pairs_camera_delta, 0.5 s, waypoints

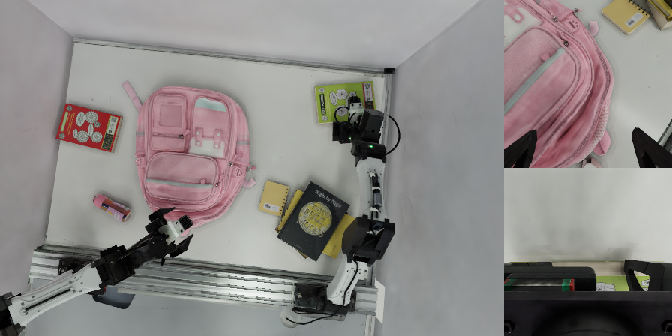R 327 -149 1157, -4 -44 90, -100 9 0, 88. L -218 169 1030, 49 -36 79, 54 84 4, 96. Camera 1174, -1 -4 -100

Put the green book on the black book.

R: position x=-8 y=-68 z=-3 rotation rx=+7.9 ry=-0.8 rz=+0.3 grip=+1 | L: position x=+0 y=+0 z=+0
